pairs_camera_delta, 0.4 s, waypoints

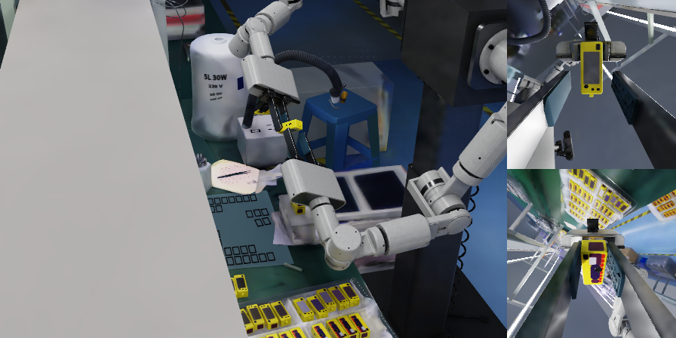R 71 -102 1584, 21 86 -46, 72 19 67, 24. L 100 -76 1548, -26 -83 49, -71 -18 -68, 44. Camera 1064, 0 -86 -52

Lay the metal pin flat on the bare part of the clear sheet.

R: position x=+13 y=+23 z=+63 rotation rx=+15.2 ry=+9.0 rz=-1.4 grip=-24 | L: position x=-5 y=+82 z=-27 rotation rx=-24.0 ry=-17.7 rz=+10.5 grip=-1
